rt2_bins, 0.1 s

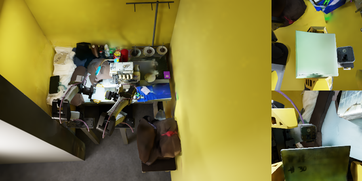R 172 -73 149, 45 83 -34, 27 -49 -83, 75. L 171 -15 161, -6 -95 -30, 88 -19 43, 93. Camera -442 -283 1421, 45 1 -89, 1 -100 -1

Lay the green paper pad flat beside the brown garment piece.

0 128 128 128 126 129 128 79 128 128 128 128 128 128 0
